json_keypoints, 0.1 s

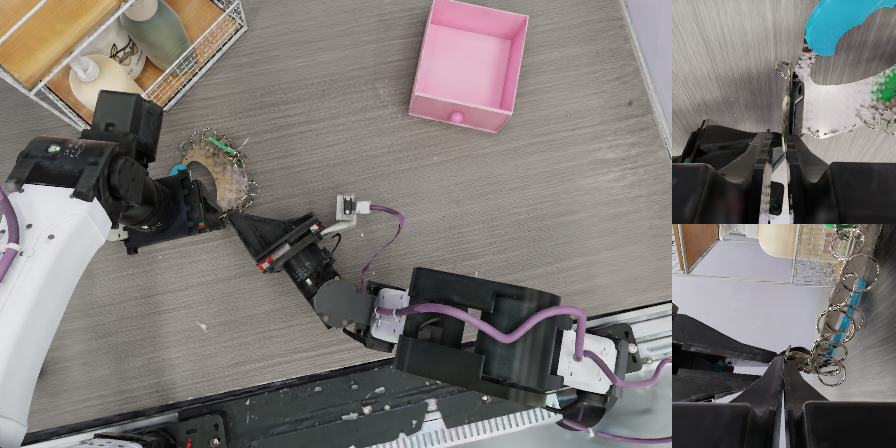R 291 120 92, 91 42 3, 7 -7 -99, 3. L 296 157 109, -4 -8 -100, 100 2 -4, 8. Camera 149 21 745, 16 -4 -99, -21 -98 1
{"right": {"points": [182.4, 68.9, 88.0, 290.3, 120.5, 103.3, 291.9, 118.8, 80.7]}, "left": {"points": [300.4, 166.4, 228.3, 309.7, 157.0, 108.2, 281.9, 156.6, 109.3]}}

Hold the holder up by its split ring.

{"right": {"points": [182.2, 69.0, 91.8, 289.9, 120.4, 107.9, 291.5, 119.3, 88.0]}, "left": {"points": [304.3, 167.1, 235.0, 316.5, 158.0, 115.2, 289.9, 157.4, 115.5]}}
